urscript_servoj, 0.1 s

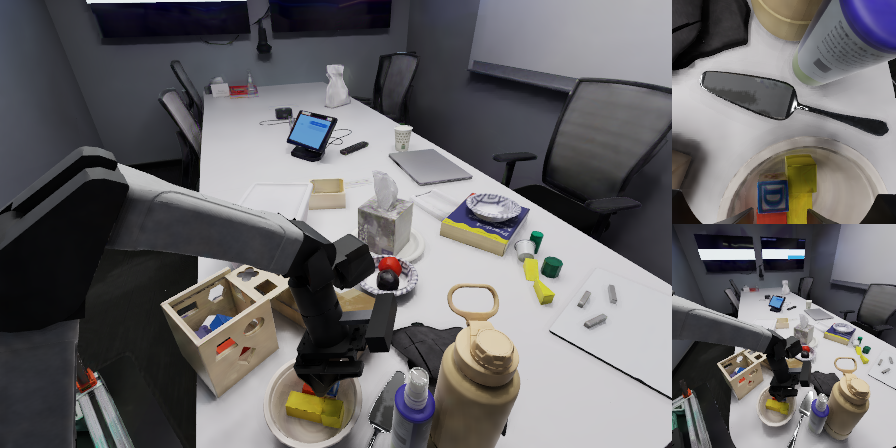R joints -10 112 75 -47 18 51, 342 -77 70, 6 -32 -95, -88 -46 10, 45. Camera 135 -328 561, 60 60 -52, 69 -72 -4
servoj([-0.1665, 1.9466, 1.3142, -0.8230, 0.3098, 0.8880])
rq_move(100)

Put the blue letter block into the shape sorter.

servoj([-0.1609, 1.9744, 1.2564, -0.7253, 0.2989, 0.8655])
rq_move(103)
